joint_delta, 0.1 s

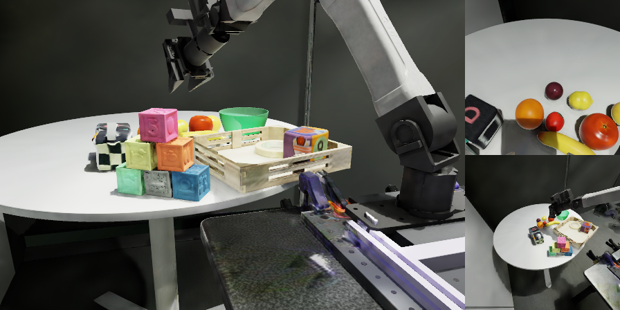R joints 24 127 101 -5 -5 -2, 556 259 169, 75 43 -50, 49 -87 -1, 57. Camera -369 356 278, 93 -23 -29, -24 -97 0

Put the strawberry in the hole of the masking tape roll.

R487570549538494493501
